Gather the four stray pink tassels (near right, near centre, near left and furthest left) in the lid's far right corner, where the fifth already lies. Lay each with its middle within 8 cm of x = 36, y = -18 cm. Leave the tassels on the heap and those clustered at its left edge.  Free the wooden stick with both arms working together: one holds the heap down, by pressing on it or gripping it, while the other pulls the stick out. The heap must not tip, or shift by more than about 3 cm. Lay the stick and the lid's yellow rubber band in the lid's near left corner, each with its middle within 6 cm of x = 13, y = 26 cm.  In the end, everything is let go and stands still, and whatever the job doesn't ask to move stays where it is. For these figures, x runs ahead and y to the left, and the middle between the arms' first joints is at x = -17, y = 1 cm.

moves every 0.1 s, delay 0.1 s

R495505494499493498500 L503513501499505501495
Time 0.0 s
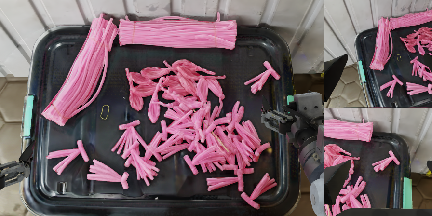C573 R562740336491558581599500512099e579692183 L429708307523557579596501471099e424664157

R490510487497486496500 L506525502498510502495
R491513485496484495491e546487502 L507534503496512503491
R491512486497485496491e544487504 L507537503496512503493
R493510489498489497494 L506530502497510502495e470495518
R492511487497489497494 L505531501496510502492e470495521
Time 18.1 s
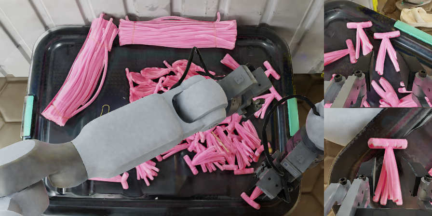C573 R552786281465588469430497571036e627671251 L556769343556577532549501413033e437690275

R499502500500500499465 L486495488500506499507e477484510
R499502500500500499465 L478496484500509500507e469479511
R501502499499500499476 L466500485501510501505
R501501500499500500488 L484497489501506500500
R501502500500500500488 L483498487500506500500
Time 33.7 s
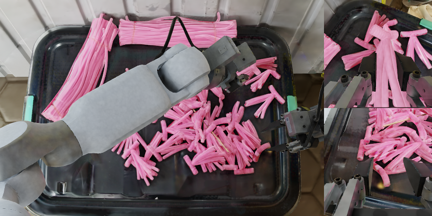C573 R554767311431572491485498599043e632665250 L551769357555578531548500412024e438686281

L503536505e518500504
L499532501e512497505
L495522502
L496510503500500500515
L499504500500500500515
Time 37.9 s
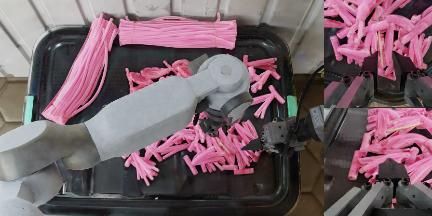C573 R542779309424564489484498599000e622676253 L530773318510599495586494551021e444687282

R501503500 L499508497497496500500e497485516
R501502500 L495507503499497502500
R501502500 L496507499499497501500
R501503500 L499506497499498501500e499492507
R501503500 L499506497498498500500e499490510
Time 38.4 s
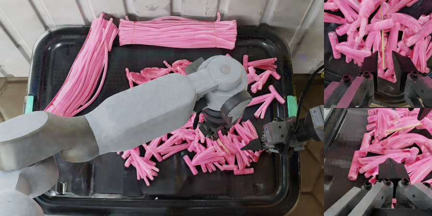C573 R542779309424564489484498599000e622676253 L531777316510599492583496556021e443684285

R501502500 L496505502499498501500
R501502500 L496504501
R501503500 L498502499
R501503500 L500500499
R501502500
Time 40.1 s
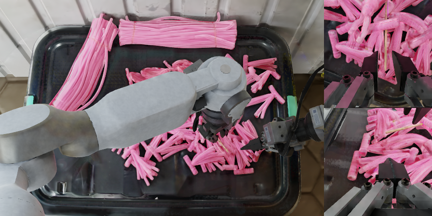C573 R542779309424564489484498599000e621677253 L530778316510599491582497558020e443681287

R502502500 L500507502500500500493
R502502500 L500506502
R502502500 L500506501e501495505
R502502500 L499505501e500494506
R502502500 L498504503
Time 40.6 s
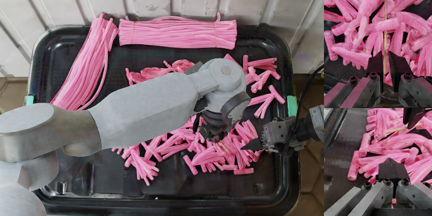C573 R542779309424564489484498599000e621677253 L530781316510599490582497558012e444681288

R502502500 L499505503
R502502500 L500503502501500500488
R502502500 L499501501500501500488
R502502500 L500500501500501500495
R502502500
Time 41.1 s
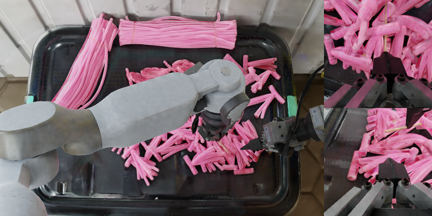C573 R542779309424564489484498599000e621677253 L530782316510599490582497557002e444681288

R502502500
R502502500
R502502499
R502502500
R502502500
R502502499
R502502499
R502502500
R502502500
R502502499
R502502499
R502502500
R502502500
R502502499
R502502499
R502502500 L504498494
R502502500 L507496488
R502502499 L514494478
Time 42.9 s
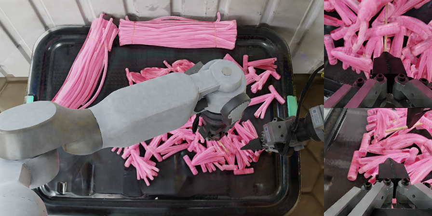C573 R542779309424564489484498599000e621677253 L530782316509599491582498557002e445681288

R502502499 L519493472
R502502500 L521493470
R502502500 L520493471
R502502499 L512495481
R502502499 L511493484
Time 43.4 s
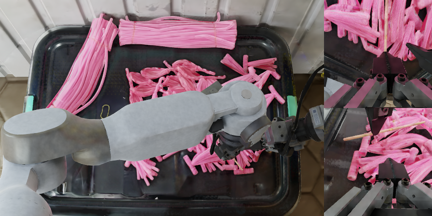C573 R542779309424564489484498599000e621677253 L539779304509599491582498557002e448683287

R502502500 L509491486
R502502500 L512490483e504495505
R502502499 L508494489e502494506
R502502499 L504485496
R502502499 L503475496
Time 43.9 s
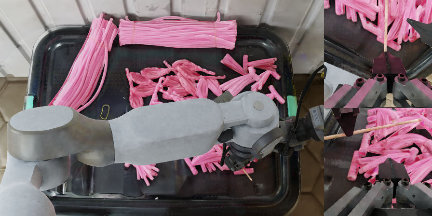C573 R542779309424564489484498599000e621677253 L542776299509599491582498557002e449682288

R502502500 L503481497
R502502499 L503493498
R502502499
R502502499
R502502499
R502502499
R502502499
R502502499
R502502499
R502502499
R502502499
R502502499
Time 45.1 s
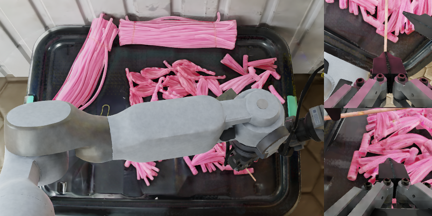C573 R542779309424564489484498599000e621676252 L543770298510599491582497557002e448680290

R502502499
R502492499 L484500500
R502482499 L470499500
R501482501 L476499500
R500478502501499501514 L480498498
R503472502500499501509 L472498498
R506467503501500501506 L463500500
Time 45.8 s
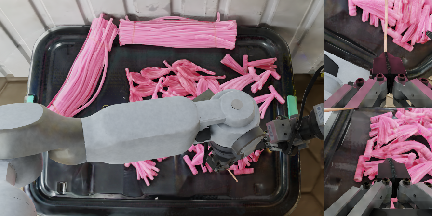C573 R544772308425565489484499599006e625673251 L530770298509599491582498557002e437679288

R503475504 L478498498
R504476502501500501512 L478498498501503499498
R507473501500499501513 L472499498502506500498e474488499
R511470503500499500510 L463501500503506501498e470485498
R507478504 L478499500502505500498
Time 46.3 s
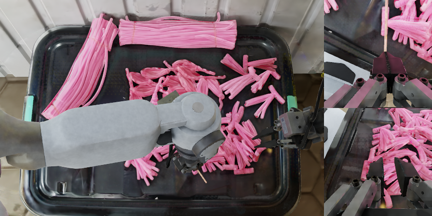C573 R547760309425565488484499599019e632666248 L514770297508599492584497554002e422675285

R505480504501500500510 L476500499502505500499
R505480502501500501510 L471500500502506500498
R507477503501500501507 L463502500502506501498
R505483502 L478500500502505500498
R502491503 L476500499502505500498
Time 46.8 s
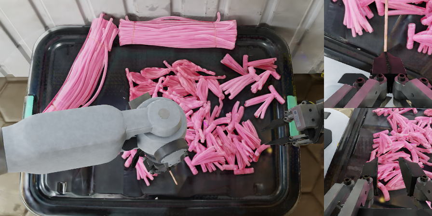C573 R551751310425565489484498599030e635661247 L499771297507600494589497546002e410669282

R499496501 L470500499502506500498
R499497501 L463502499502506501498
R499497501 L477501499502505501498
R499497501 L477500499502505501498
R499497501 L471500500502506500499
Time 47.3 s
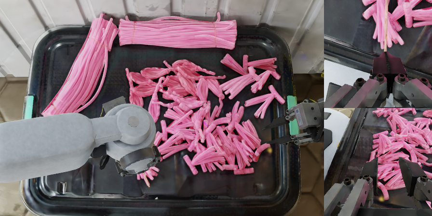C573 R551749310425565489484498599030e636661246 L485771296505600497593496537002e399664276

R500498501 L463501500502506501498
L476501500501505501498
L477501499501505500498
L470501500502506500498
L462501499502506501498
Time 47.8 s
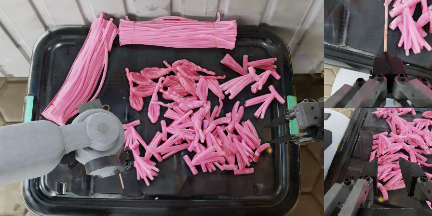C573 R551749310424564489484498599030e636660246 L470772296504600499596496528002e390657270

L477500499502504500498
L476502499502504501498e487494483
L471504499502507501498
L464506499501506501498
L476504499501504500498
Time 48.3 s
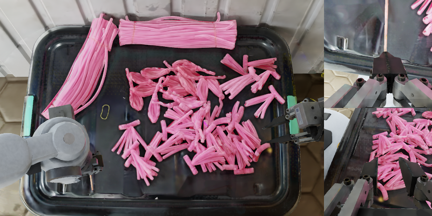C573 R551749310424564489484498599030e636660246 L454773295503600502598497518002e382651261

L478513500501503501498
L478522500501505501498
L477522498501503501498
L484525499e501510494
L491532499
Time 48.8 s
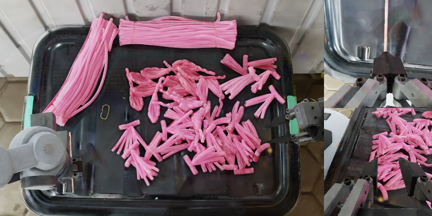C573 R551749310424564489484498599030e636660246 L444781295503600505599497512002e379649256

L495527499
L496518501
L498509501500500501516
Re502496503 L500504500499500500516
Re502496503 L500501500500500500513
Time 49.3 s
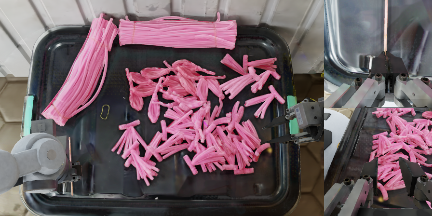C573 R551749310424564489484498599030e636660247 L442790295502600504599497512009e381654257

hold
hold
hold
hold
L500485500
L501470500
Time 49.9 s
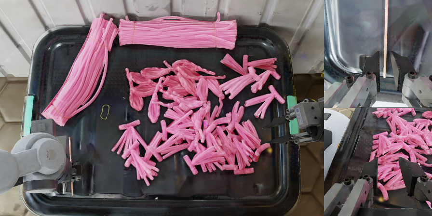C573 R551749310424564489484498599030e636659247 L442789295502600504599497512017e381654257

L502476503
L509480512502503499505
L510477519504504500505
L512476522505504500500e499499498
L514487524506505500508e503506502
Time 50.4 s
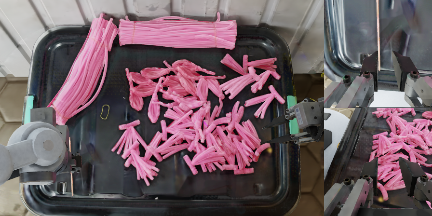C573 R551749310424564489484498599030e636659247 L444777300502600508600498508021e379650256

L516497529507506499508
L518500533507507500505
L509500523505504501500
L510500523505504500508
L512502529506505500508
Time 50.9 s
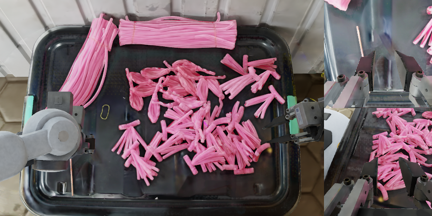C573 R551749310424564489484498599030e636659247 L451775313503598518600498498030e383653260

L516502534507506500505
L508501522505504500500
L508501521504504501508
L510502524505505501508
L513501526506505500506
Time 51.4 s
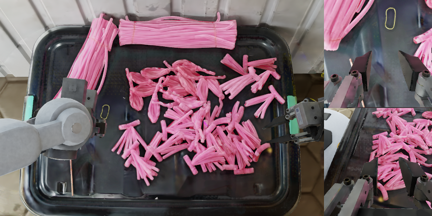C573 R551749310424564489484498599030e636659247 L457775327504596527599499488040e387656265

L507502520504504500500
L506502515503502500500
L503505511
L502508507501501500500
L501509505
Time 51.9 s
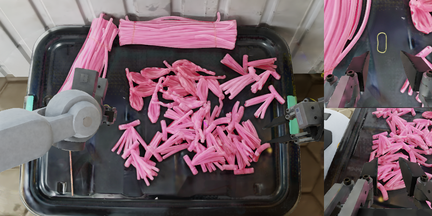C573 R551749310424564489484498599030e636659247 L461777335506594533599500483044e390658269

L500508503501500500500
L501506503
L501506502501501500500
L501506504
L501506503
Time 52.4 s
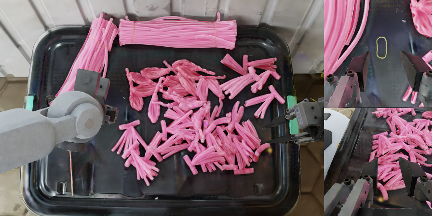C573 R551749310424564489484498599030e636659247 L462780337506594534598500481044e392660270

L500504503
L500502501
hold
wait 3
L499508502500500500492
L497516504500500500492
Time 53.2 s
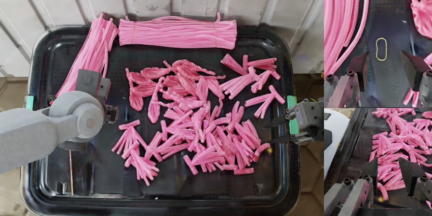C573 R551749310424564489484498599030e636659247 L462782338506594535598500481043e393661271

L496518503500500501494
L496516502
L499511500
L498507500
L499504501
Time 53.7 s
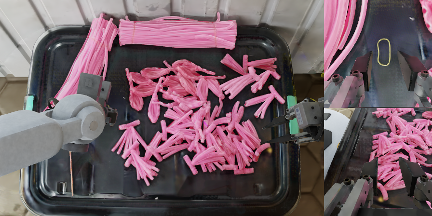C573 R551749310424564489484498599030e636659247 L461789338506594535598501481036e395664272

L499504501
L499502500500500500464
L500501500500500500464
L499501500500500500476
L499500500500500500484
